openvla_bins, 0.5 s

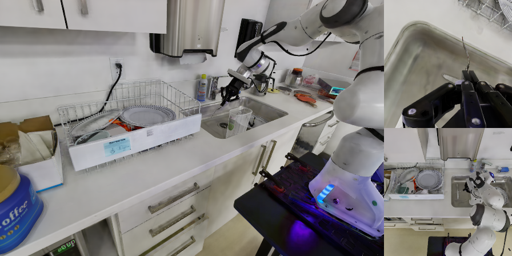R 177 -137 1071, -56 82 10, -77 -56 30, 6. Camera 669, 9 -86 -50

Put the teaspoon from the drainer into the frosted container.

156 104 139 177 88 90 0
